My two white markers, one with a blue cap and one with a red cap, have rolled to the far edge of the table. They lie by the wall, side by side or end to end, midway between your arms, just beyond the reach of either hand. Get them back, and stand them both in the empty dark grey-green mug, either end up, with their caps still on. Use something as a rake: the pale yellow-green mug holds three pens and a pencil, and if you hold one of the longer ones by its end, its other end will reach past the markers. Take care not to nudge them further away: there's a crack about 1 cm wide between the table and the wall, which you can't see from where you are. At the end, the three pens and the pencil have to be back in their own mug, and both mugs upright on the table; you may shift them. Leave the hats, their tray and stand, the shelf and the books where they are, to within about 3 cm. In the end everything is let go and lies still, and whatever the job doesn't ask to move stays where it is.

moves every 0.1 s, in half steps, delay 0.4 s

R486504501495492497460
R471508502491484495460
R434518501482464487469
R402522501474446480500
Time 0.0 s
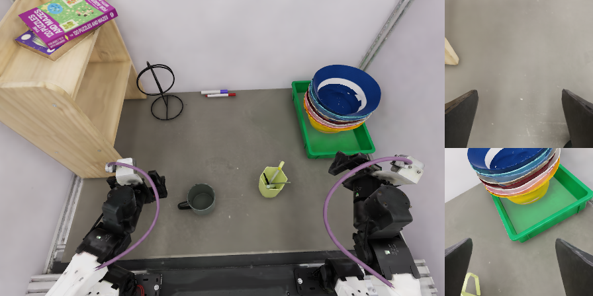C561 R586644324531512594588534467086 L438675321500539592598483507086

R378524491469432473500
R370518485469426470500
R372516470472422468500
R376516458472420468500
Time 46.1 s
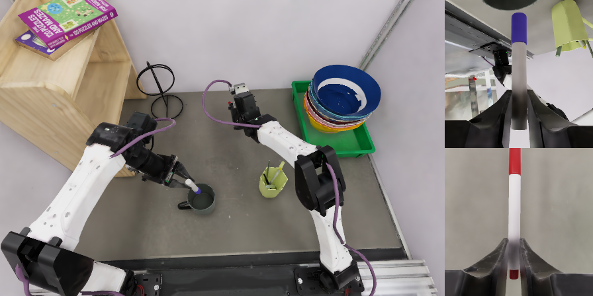C561 R509693392477563574596503527010 L475656309554584494536484592014

L514592515505500499490
R491490488495500504490 L514580513
R484480477491500508490 L514568508503502499490
R462458446480498518490 L513544505502502501490
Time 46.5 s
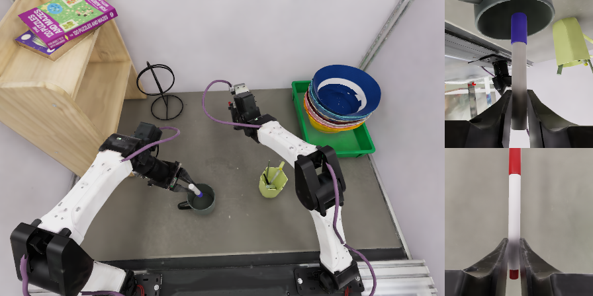C561 R509693392477563574596503527010 L476668309554584494536484592014

R443430423470498529490 L512528503
R429402399462498538490 L510516499
R422380383457500542490 L506512494
R430382367452502544490 L504510493497500501529
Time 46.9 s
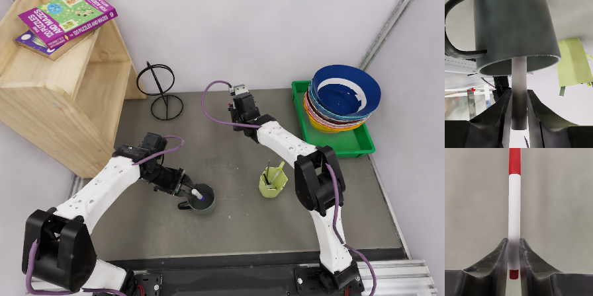C561 R509694390478566572597504526010 L476681310554584494535484592014

R438396355444504541490 L504508493497500501529
R449416345435506536490 L504506493497500501526
R455426339430508533490 L504506493
R461434332427510529490 L502496492
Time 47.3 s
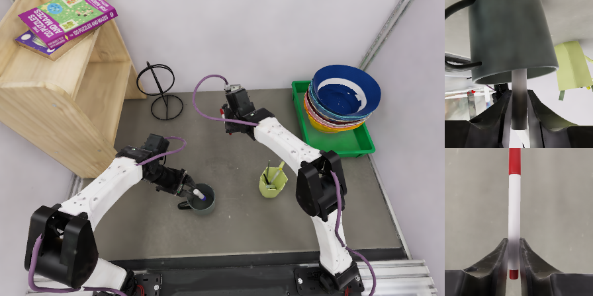C561 R499684378468572561595522523010 L477683311554584495536483592015

R466434323424512527490 L501484491
R474432318422514526490 L493456492
R477430320421518524490 L490428490
R487434319419520520490 L480404486
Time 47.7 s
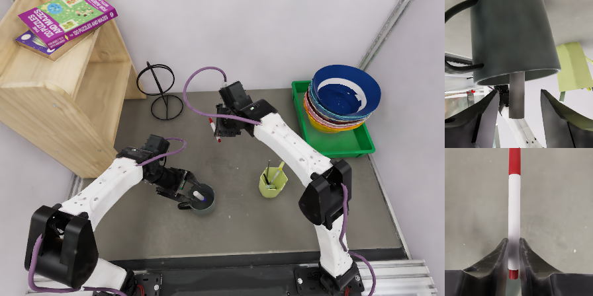C561 R490670359457579543590542512010 L477683310554584494535484592042

R494444316414522517490 L474386485504500500500
R504460315411522511490 L449396473503494499500
R508470319409522505490 L426412464499488502500
R509476353423520501490 L421440461497486501500
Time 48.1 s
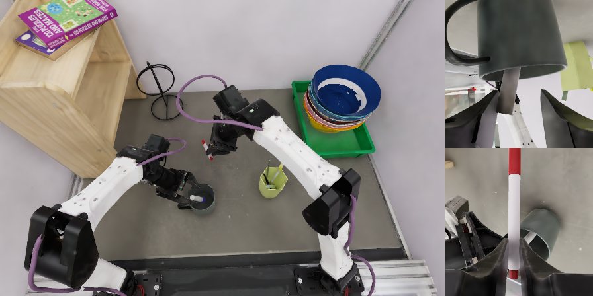C561 R484662336451585520585552490010 L477681309553584492536487592042

R508480382434516501490 L434456462497490501500
R508486423455510502490 L460472470
R508492451468506502490 L477484475
R506494466478502501490 L488490481
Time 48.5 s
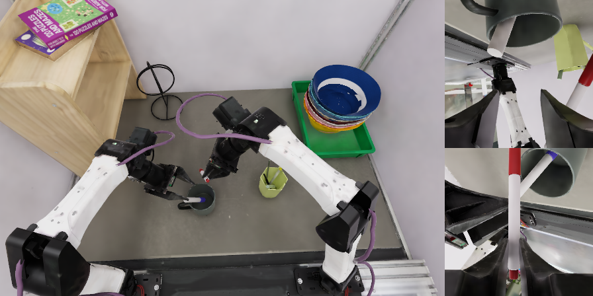C561 R484655313447585496580548463010 L471668308554584495531485594042

R507496472483500502490 L490490485
R506496474486498501490 L491490488
R508496475486498501490 L491490488
R506496478487498502490 L492490491
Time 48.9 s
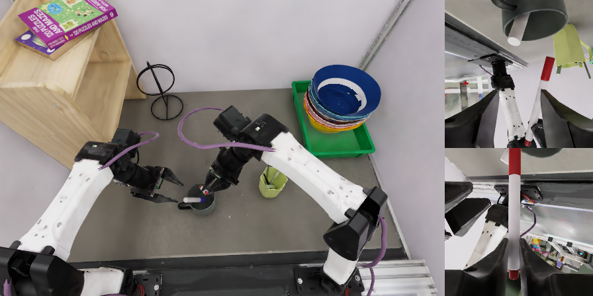C561 R484653305447583485577541451010 L465665305553584497528486595042

R506498482490498501490 L495492493
R503498490 L498496496
hold
hold
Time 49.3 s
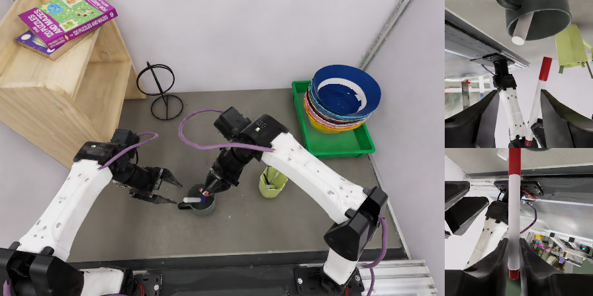C561 R484653303446582482577539449010 L464664304553584496528487595042

hold
R500502504
R500502504
R500502504
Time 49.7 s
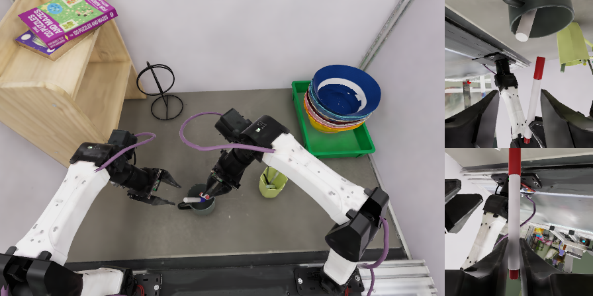C561 R485652301446581479577537448010 L464663303553584496529486595042

R500502504
R500502504
R500502504
R500502504
R500502504
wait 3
R495508509505500503490
R489516515509500505490
R486540520510500506490
R485560521510500506490
R487578527509500505490
R488584532510500506490
R488586537510500506490
R490594541509500505490
